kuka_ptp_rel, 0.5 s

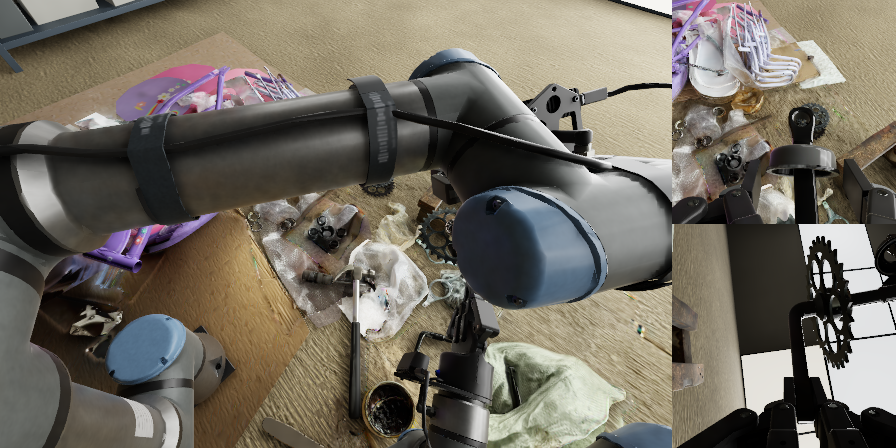R joints -23 -119 -146 94 52 -92, 445 -28 295, 88 46 14, -7 -15 99, 13. L joints -121 -97 -83 -94 143 -99, 497 99 438, 38 70 -61, 90 -44 5, 57. Camera 135 -7 779, 40 39 -83, 71 -71 1

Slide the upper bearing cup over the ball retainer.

R: GRIP(0.1)
L: PTP_REL {A1 17.93, A2 2.67, A3 8.66, A4 -4.40, A5 -40.08, A6 20.49}
L: GRIP(57.7)
